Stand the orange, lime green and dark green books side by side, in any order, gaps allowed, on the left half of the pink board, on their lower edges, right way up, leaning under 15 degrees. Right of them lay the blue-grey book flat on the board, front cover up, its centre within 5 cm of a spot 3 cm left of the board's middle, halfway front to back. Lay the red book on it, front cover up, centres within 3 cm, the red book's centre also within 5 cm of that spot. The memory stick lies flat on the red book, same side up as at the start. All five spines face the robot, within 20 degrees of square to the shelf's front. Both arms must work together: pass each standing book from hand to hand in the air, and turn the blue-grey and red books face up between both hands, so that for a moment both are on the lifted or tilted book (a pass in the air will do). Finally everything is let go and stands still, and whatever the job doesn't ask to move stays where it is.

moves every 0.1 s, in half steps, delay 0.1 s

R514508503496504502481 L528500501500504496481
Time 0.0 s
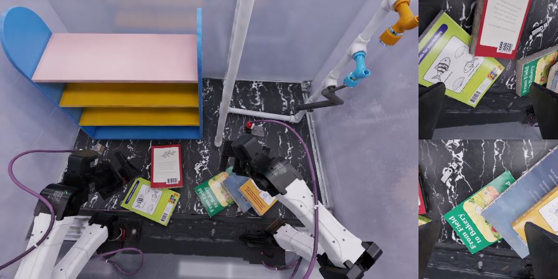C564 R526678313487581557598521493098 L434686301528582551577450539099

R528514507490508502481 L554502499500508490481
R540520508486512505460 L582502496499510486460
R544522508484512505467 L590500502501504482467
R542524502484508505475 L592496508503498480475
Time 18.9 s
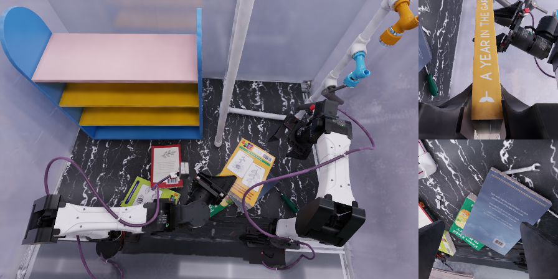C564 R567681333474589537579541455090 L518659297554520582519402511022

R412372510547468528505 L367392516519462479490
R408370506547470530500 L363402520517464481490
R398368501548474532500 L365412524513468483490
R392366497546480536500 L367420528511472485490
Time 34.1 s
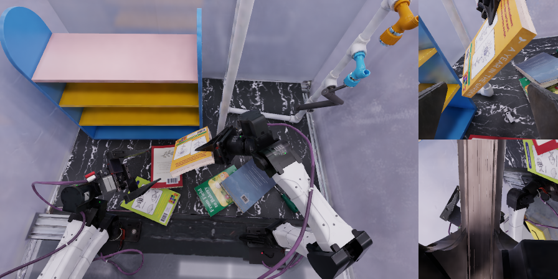C564 R494655314423558526536574443021 L460656304592476530537535414094

R483482475449498526490 L506504504498502508500
R481476475453498528490 L504502504496502506500
R483474477455498526490 L504498504496502504500
R483476477455500526490 L504494502496502504500
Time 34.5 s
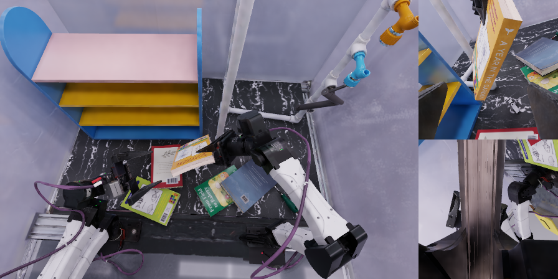C564 R494659314422560519534565432021 L461660303595483525530546416094

R481470479461498524490 L504492504492500500500
R483470477461498526490 L504490504492500500500
R483470479461498526490 L504492502490500500500
R483470479461500526490 L504490502490500498500
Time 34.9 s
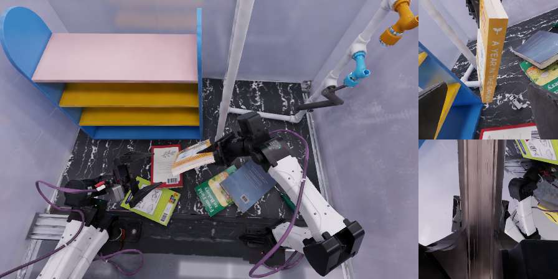C564 R495662314422561515532559425021 L462661302597486521525552419094

R483466479465498524490 L502488504488498497500
R481460479469498523490 L500486508486496495500
R481456481473496523490 L500484510484494493500
R481454481475496523490 L500482510482494493500
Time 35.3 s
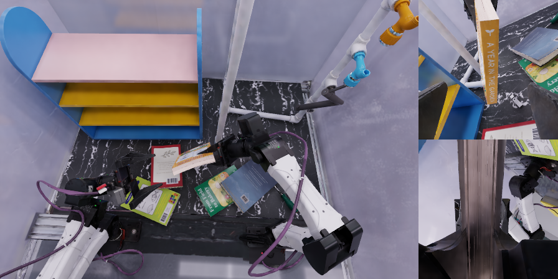C564 R495664314422561512530554422021 L462662302598488518522556420094

R481454481477496523490 L498482510482494491500
R481454481479496523490 L499484512482492491500
R483456483483496521490 L499490512482492493500
R485460487487496517490 L498494510484494495500
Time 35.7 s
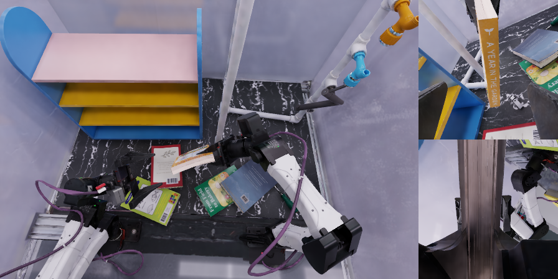C564 R494663313420559509528551419021 L462661302597487519523555419094

R490466490493496514490 L498496506486498495500
R492472494496498510490 L500502504488500497500
R496484496498498506490 L500506502492500498500
R498494498
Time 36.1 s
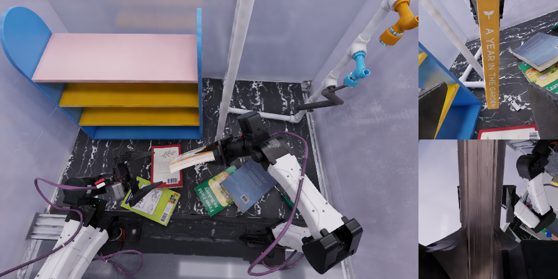C564 R493659312416555505526548416021 L462660303597487522526548416094

hold
hold
hold
hold
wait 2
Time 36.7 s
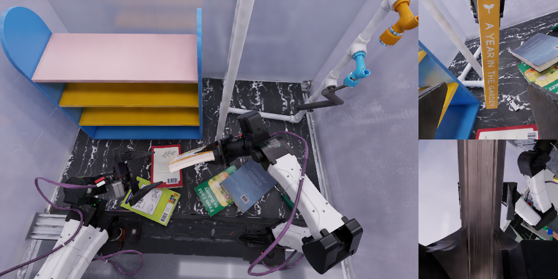C564 R493658311416554505526547416021 L462660303596486522526548416094

L500504498
L500504498
L500506498
L500506498
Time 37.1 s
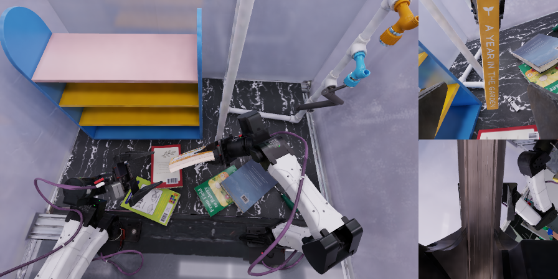C564 R493658311416554505526548416021 L462659303596486522526548417094

L502506500
L502506500
L502506500
L500506500
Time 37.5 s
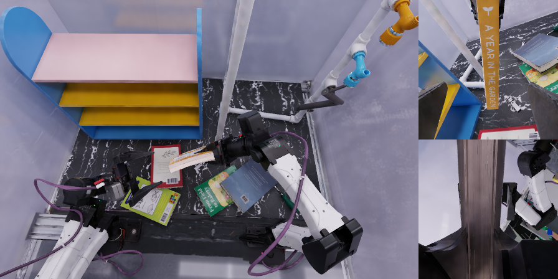C564 R493658311416554505526548416021 L462659303596486522526549417094

L500504500
hold
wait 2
L528496507498502498500
L555490513498504496500
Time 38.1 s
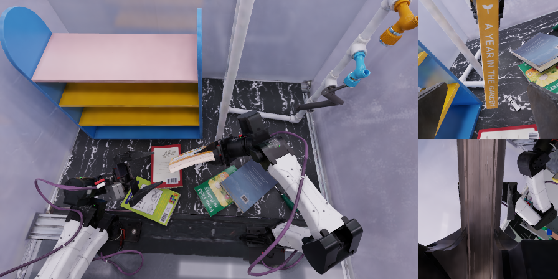C564 R493658311416554505526548416021 L463660303597486522526549417094

L551490516
L547478530502492494493
L538456536512484491493
L543442530516486491494
